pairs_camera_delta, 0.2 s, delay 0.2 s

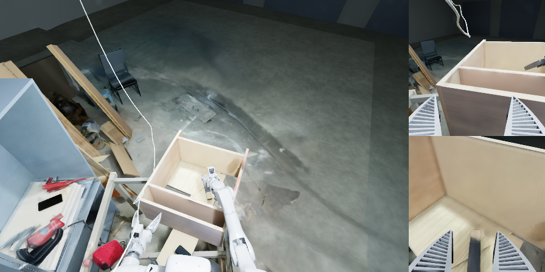R 21 268 1454, -17 -8 98, 97 -17 16, 70. L -303 426 1149, 5 -44 90, 100 9 0, 119. Camera 1438, 3 -67 -74

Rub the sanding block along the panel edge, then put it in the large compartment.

done
